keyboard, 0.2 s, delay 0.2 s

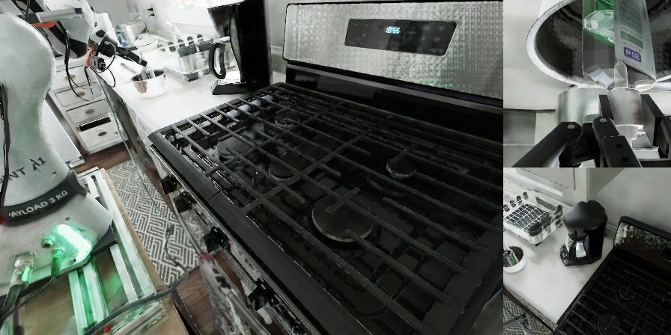R -493 228 1091, 53 67 52, -70 0 71, 28. Camera 361, -7 61 79, 99 12 0

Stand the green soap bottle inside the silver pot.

> z33
